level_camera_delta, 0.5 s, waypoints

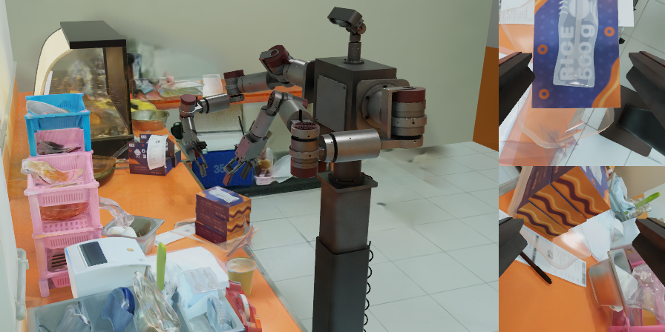R -195 745 2016, 22 34 -92, -41 -82 -40, 76. L -51 696 1767, -36 87 34, 70 1 72, 69. Camera 932, 0 34 94, 100 0 0

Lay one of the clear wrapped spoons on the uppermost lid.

R500500500500500500501 L509468488500500501508
